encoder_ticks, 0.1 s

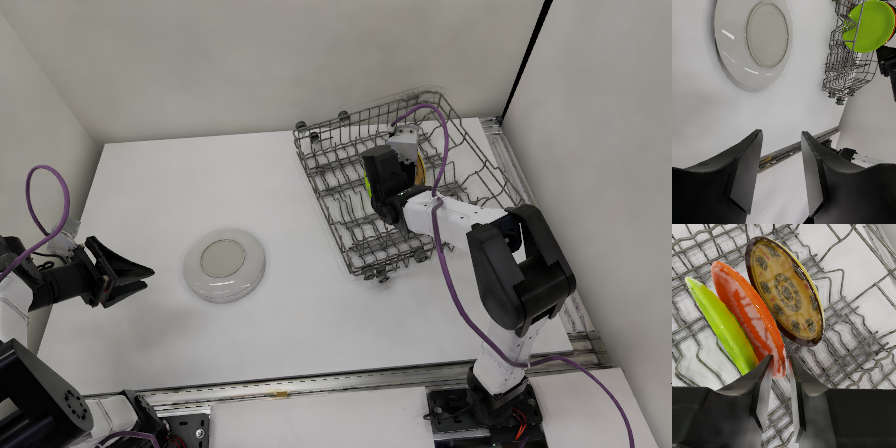R joints 24 103 65 2 42 16, 464 -222 132, 82 -37 -44, -34 -93 16, 16. L joints 34 75 52 -52 53 -4, 254 313 166, 58 -58 -58, 22 -57 79, 39. Camera -118 -34 846, 56 -3 -83, -8 -100 -2
2316,3222,2790,2072,2524,2226,16,2438,2906,2641,1459,2656,2000,39

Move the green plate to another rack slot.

2350,3194,2763,2010,2563,2268,21,2438,2906,2641,1459,2656,2000,40
